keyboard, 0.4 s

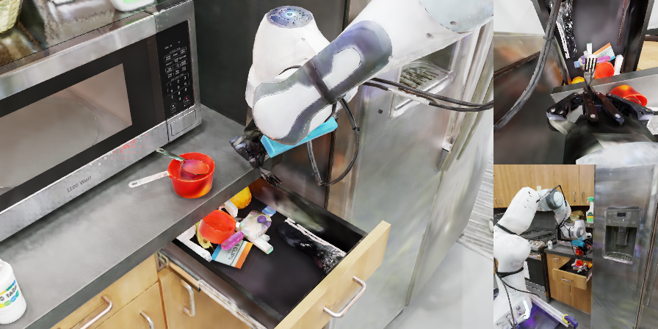R 20 669 846, -12 97 21, -84 1 -54, 11. Camera 720, 0 63 78, 100 0 0

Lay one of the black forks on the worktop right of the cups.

> a27 f3 w38 e5 x10
